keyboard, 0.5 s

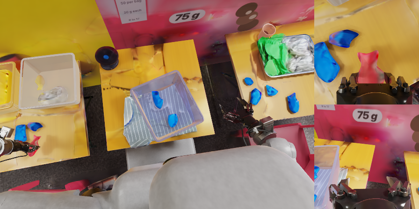R 329 867 219, -31 59 75, 92 -1 39, 88. L -665 1077 29, 4 100 6, 95 -2 -30, 58. Camera 1129, 0 97 23, 100 0 0

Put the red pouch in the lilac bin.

L> d31 r29 w22 k3 e2 l1 x19
